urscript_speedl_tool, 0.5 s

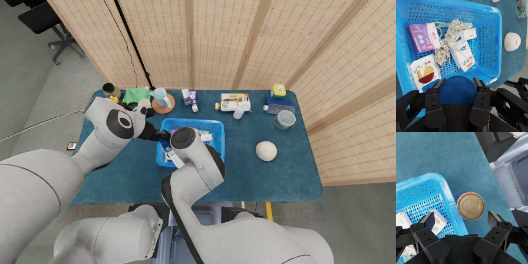R 25 690 113, 19 98 -7, -41 1 -91, 85. L -138 664 233, 58 81 -5, 80 -58 -12, 44. Camera 871, 1 92 38, 100 -1 0

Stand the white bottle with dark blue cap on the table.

speedl(in_tool([-0.028, -0.070, -0.001, 0.10, -0.03, -0.94]), a=5) # right
rq_move(0) # right
speedl(in_tool([-0.061, 0.003, -0.022, -0.28, -0.03, 0.90]), a=5) # left
rq_move(244) # left
